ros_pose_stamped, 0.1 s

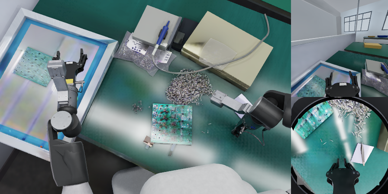R 235 -290 25, 0 1 -100, 61 -79 -1, 19. L 577 230 174, 96 -12 -24, -13 -99 -2, 70. Camera 110 74 1070, 28 -6 -96, -21 -98 0
right_pose: {position: {x: 0.2349, y: -0.2897, z: 0.0249}, orientation: {x: -0.947, y: -0.321, z: 0.000, w: 0.003}}
right_gripper: {position: 0.0193}
left_pose: {position: {x: 0.5770, y: 0.2304, z: 0.1740}, orientation: {x: 0.784, y: -0.057, z: 0.617, w: 0.033}}
left_gripper: {position: 0.0704}

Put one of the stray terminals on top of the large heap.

right_pose: {position: {x: 0.2371, y: -0.3057, z: 0.0183}, orientation: {x: -0.948, y: -0.317, z: 0.001, w: 0.002}}
right_gripper: {position: 0.0192}
